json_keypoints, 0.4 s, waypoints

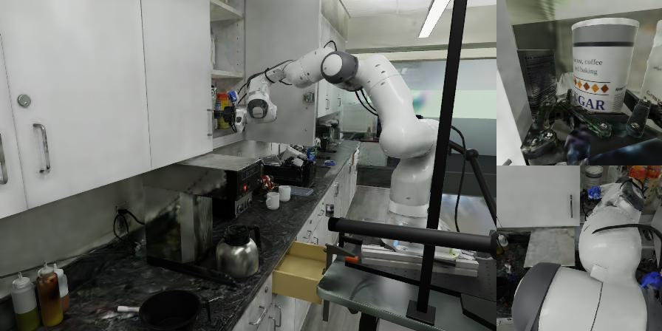R 888 -60 606, 88 47 -1, 47 -88 0, 88. Camera -89 1089 699, 52 -83 -22, -85 -53 0
{"arm": {"points": [782.3, -116.2, 607.4, 862.5, -11.9, 606.3, 913.6, -107.3, 606.2]}}

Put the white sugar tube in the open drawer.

{"arm": {"points": [780.6, -115.5, 609.6, 860.8, -11.1, 608.1, 911.9, -106.5, 608.3]}}
